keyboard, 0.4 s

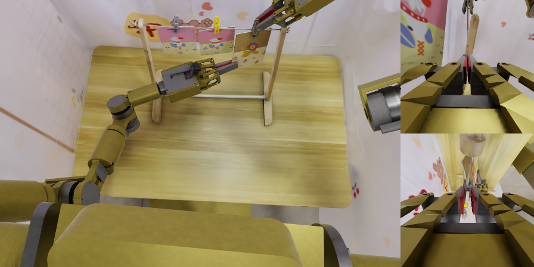R 156 688 488, -58 82 -1, 3 1 -100, 10. L 90 836 449, 95 -12 30, 27 -22 -94, 1. Camera 1170, 0 96 28, 100 0 0

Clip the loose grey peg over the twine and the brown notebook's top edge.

R> z32 L> x1
